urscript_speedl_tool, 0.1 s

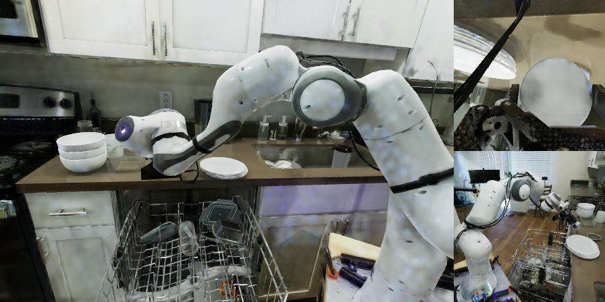R -163 345 814, 26 56 79, -96 20 18, 73. Camera 419, 2 34 94, 100 -6 0

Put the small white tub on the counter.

speedl(in_tool([0.014, 0.014, 0.041, 0.00, 0.00, 0.00]), a=5)
rq_move(154)
